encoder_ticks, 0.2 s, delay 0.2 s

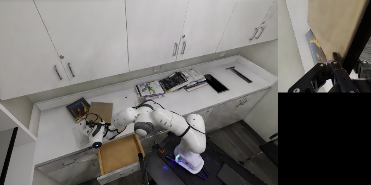R joints 35 68 4 -68 -104 131 49, 749 405 51, 89 -23 -39, -34 24 -91, 28. Camera -100 558 1185, 53 -47 -71, -67 -75 0
2446,2826,2094,1275,864,3536,2609,28

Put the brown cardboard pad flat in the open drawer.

2486,2783,2054,1215,793,3474,2762,11
